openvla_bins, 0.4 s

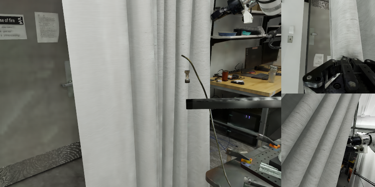R 326 -355 1038, -75 34 57, -51 25 -82, 6. Camera 548, 0 -95 -30

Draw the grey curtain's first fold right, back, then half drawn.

162 120 154 128 144 133 0
